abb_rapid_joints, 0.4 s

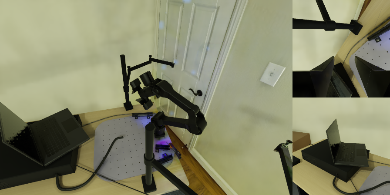R joints -50 27 41 -53 -2 89, 130 -146 211, 52 -59 -62, -42 46 -78, 43. Camera 181 561 771, -13 -77 -63, -99 17 0
MoveAbsJ [-50.2,26.8,41.2,-53.0,-1.6,88.8], vmax, fine, tool0;
g_MoveTo 43.2;

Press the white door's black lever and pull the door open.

MoveAbsJ [-52.0,22.1,39.7,-58.4,-0.6,89.5], vmax, fine, tool0;
g_MoveTo 42.7;
